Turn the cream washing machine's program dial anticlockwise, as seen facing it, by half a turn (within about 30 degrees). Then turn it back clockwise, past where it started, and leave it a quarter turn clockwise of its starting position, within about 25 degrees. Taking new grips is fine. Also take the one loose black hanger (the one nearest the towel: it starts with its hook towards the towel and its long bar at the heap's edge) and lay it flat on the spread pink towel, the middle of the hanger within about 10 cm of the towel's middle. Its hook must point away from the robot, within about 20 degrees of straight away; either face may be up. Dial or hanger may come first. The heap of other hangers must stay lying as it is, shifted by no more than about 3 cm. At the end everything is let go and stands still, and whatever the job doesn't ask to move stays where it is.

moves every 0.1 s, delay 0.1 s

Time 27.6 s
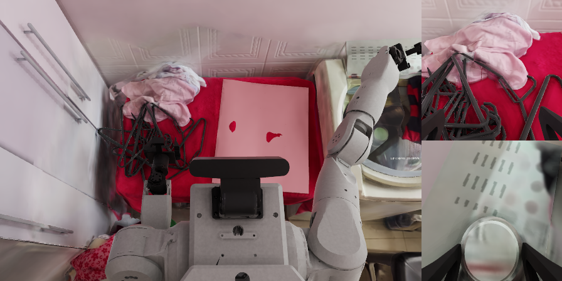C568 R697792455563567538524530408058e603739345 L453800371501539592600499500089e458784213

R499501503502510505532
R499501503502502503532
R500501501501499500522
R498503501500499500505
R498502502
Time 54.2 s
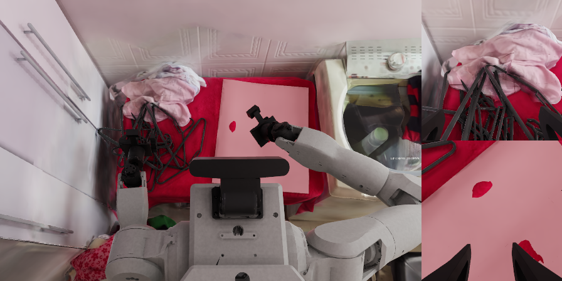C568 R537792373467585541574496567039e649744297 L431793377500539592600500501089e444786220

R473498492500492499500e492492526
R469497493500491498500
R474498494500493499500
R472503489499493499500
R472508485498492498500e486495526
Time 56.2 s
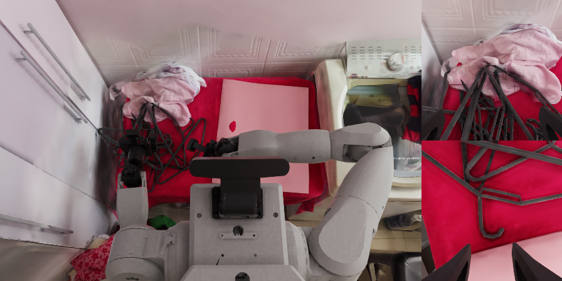C568 R491801351463592514534499594039e619737338 L431793377500539592600500501089e444786220

R491503494499497499500e489490512
R493503496499498499500e490488512
R492498500500498500500
R490495503501498501500
R492500498
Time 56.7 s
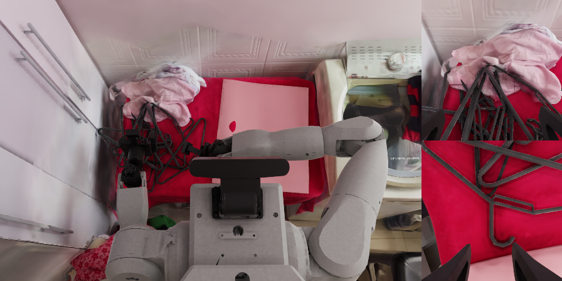C568 R487803348464593511530501595039e614735342 L431793377500539592600500501089e444786220

R494501498500498500500
R497501498e495495505
Re497495504
R499498502
R498498502
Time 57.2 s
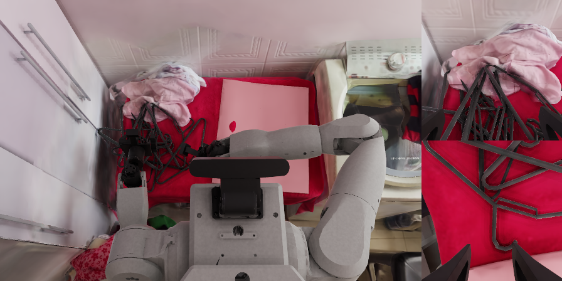C568 R487804347464593510528500596039e612734343 L431793377500539592600500501089e444786220

R498498501
hold
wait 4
R497515501
R494530503
R495527503
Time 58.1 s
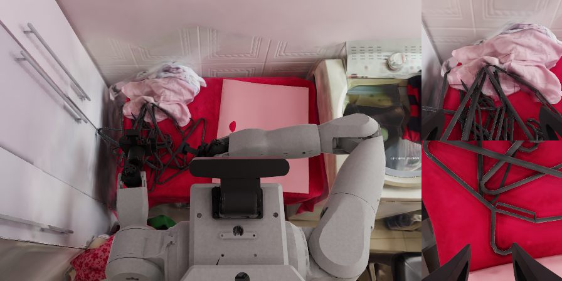C568 R485807350463592511529499596039e611735343 L431793377500539592600500501089e444786220

R495529498
R493532500e491524490
R495531503e492526488
R499529495
R502524493
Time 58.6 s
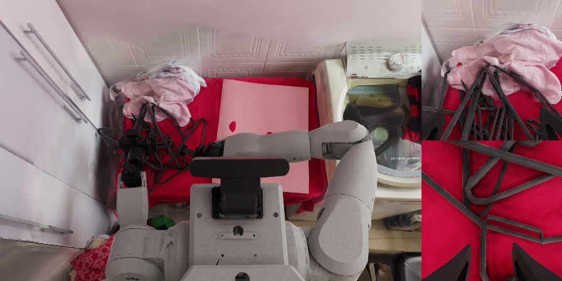C568 R483821350464593510529500596039e607742341 L431793377500539592600500501089e444786220

R500519498
R500511501500501500495e499512492
R500504500500501499495e500511492
R501503496500500499492
R503505495500499499492
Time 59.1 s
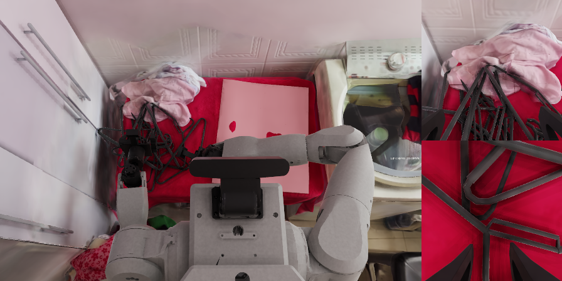C568 R482825350464593511529500596032e606746339 L431793377500539592600500501089e444786220

R502503498500500500492
R501501499500500500492
R501501498500500500492
R501501499500500500492
R500500499500500500492
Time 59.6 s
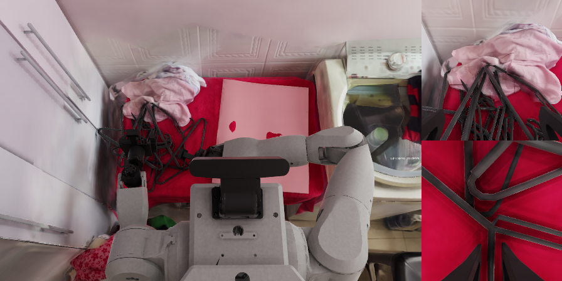C568 R482826349464593511529500596017e606747338 L431793377500539592600500501089e444786220

R500500500500500500492
R500500500500500500494
R501500500500500500495
R500500500500500500495
R500500501500500500495
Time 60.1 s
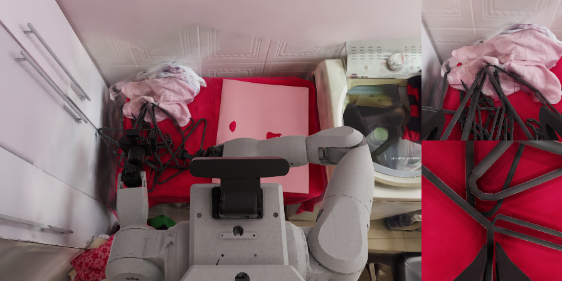C568 R482826349464593511529500596007e607746338 L431793377500539592600500501089e444786220

R500500501500500500495
R506492497500500500506
R511484494
R517475491500497499500
R520472491500495499500
R521467492501493500500e525481499
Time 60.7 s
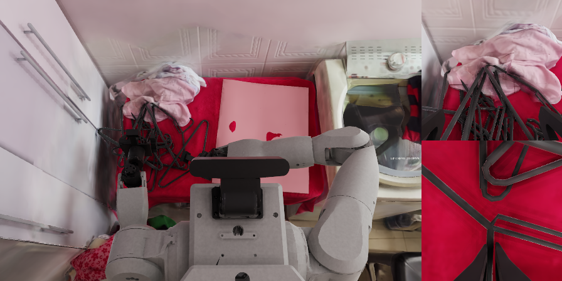C568 R487818344464593508525501597007e612744337 L431793377500539592600500501089e444786220

R522466492501493500500e527479498
R515480496500496500500
R507492500
R502499504
hold
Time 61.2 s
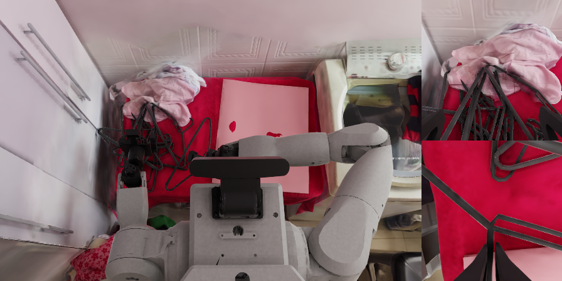C568 R493809343463593506519501598007e620736338 L431793377500539592600500501089e444786220

hold
R505500505501495499500
R511500509501491499500
R519496521502486498500
R522492531504483499500
R527492535504481498500
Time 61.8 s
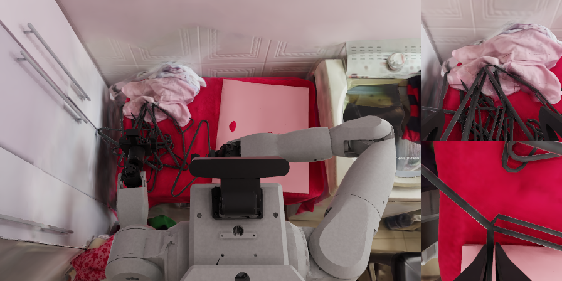C568 R498810344464593498499502600007e622729340 L431793377500539592600500501089e444786220

R529495534504481497500
R529498530503482497500e515489494
R527498527502482498500e513492494
R526499524501482498500
R527499524502482498500
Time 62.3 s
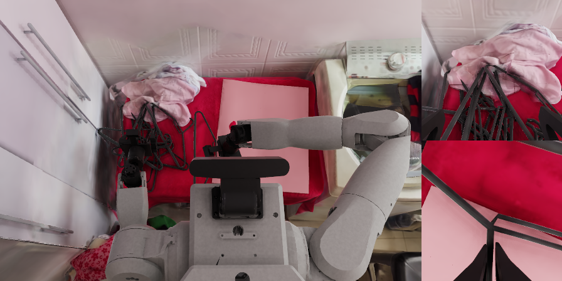C568 R511809356470595489464499593007e627720341 L431793377500539592600500501089e444786220

R525495527503482498500e508491497
R525495528502483498500
R526498525502483498500
R527498525502481497500e506499496
R526497525502481497500e506505494
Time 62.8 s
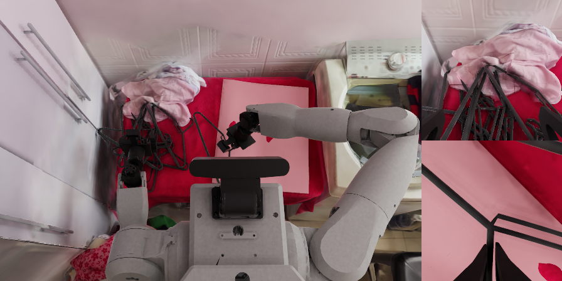C568 R524808367479596483434499575007e630716340 L431793377500539592600500501089e444786220

R525499524501483498500
R528503518500482497500
R527500521501481497500e504507494
R525495527502481498500e504512492
R524497525502482499500
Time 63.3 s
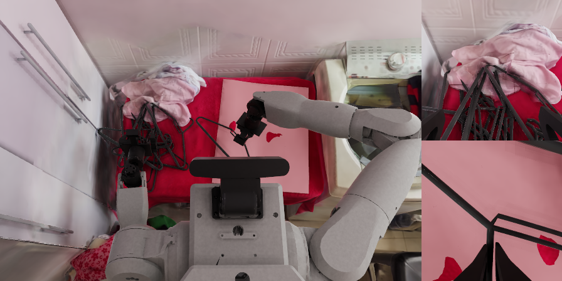C568 R535805380487597482413497549007e631717339 L431793377500539592600500501089e444786220

R531506515500482496500
R528503517500482497500e503512493
R526496525501482498500e502516492
R525498525502481499500
R530506517500481497500
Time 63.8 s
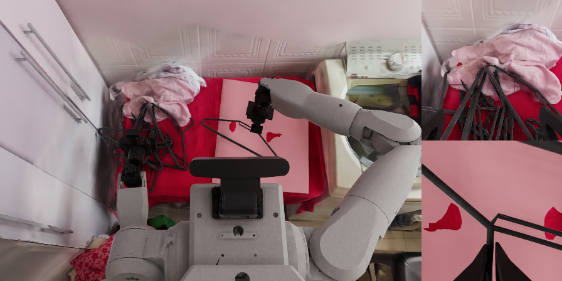C568 R548805390498598482401501516007e632721337 L431793377500539592600500501089e444786220

R528504516500482497500e501512494
R526500523501482497500e499515494
R525504522501482498500
R520524509499487498500
R509531503499494499500
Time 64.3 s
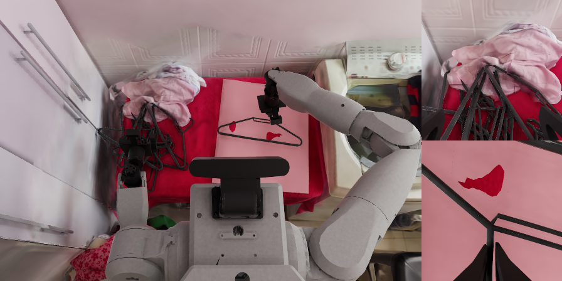C568 R562808399509598484401506486007e631724335 L431793377500539592600500501089e444786220

R503522499
R497518497
R496517499
R499513501
R500513499
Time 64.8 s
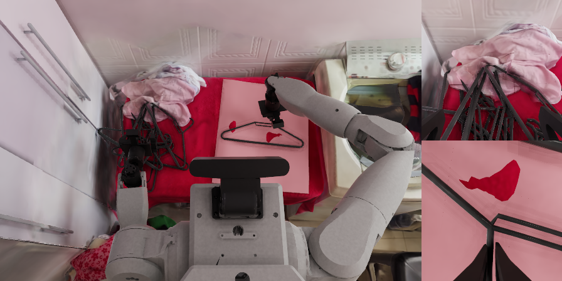C568 R562818399509598483401507485007e629729335 L431793377500539592600500501089e444786220

R500513500
R500514500
R499509499
R500508498
R500509498
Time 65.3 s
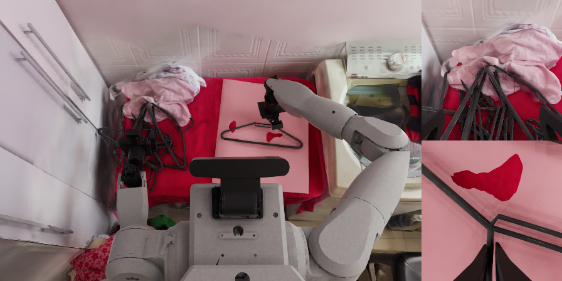C568 R562821399509598484401507484007e628731335 L431793377500539592600500501089e444786220

R500511498
R500511498
R499510498
R499508498
R499505498
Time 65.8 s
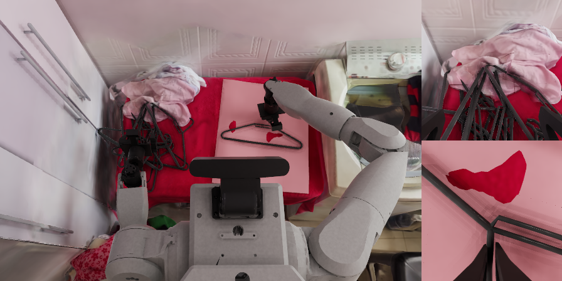C568 R562825399510598484401507484007e627733334 L431793377500539592600500501089e444786220

R499503498
R499502498
R499502499
R499502499
R499502499
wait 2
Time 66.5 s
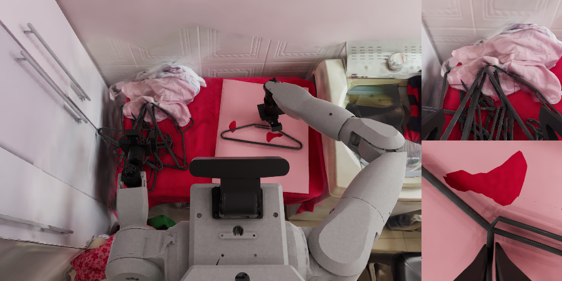C568 R562826399510598483401507484007e627733334 L431793377500539592600500501089e444786220

hold
R500500499500500500525
R500500500500500500525
R501499500500500500516
R501498501
R500498501
